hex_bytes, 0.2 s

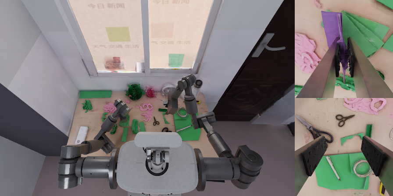R 116 1064 585, -21 98 0, 6 1 100, 53. L -237 1204 614, -7 98 20, 32 21 -92, 9. Camera 1276, -2 84 55, 100 3 0

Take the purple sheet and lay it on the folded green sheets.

8008008008008008007217FB84F8358047FF7F8FFF
